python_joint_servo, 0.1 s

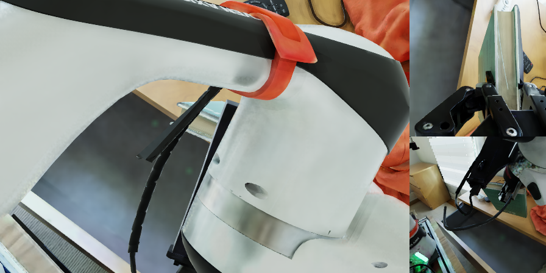R joints -32 -9 -15 -141 37 109 -4, 361 -181 233, 25 61 -76, 82 29 50, 26. Camera 160 -311 862, 26 25 -93, 70 -72 0
arm.servo_j([-0.552, -0.164, -0.269, -2.459, 0.652, 1.899, -0.076])
arm.gripper.move(0.026)

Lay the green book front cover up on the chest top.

arm.servo_j([-0.519, -0.123, -0.299, -2.538, 0.916, 1.965, -0.348])
arm.gripper.move(0.000)
